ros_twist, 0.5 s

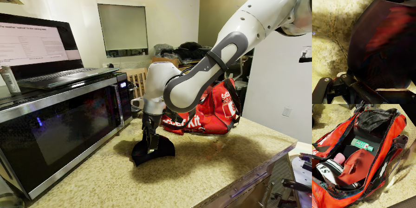R 659 262 22, 15 17 -97, -78 63 0, 87. Camera 346 617 406, 54 -76 -37, -83 -56 -5

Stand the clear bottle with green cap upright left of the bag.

twist: {linear: {x: 0.000, y: -0.002, z: 0.084}, angular: {x: 0.00, y: 0.00, z: 0.00}}
gripper: {position: 0.088}
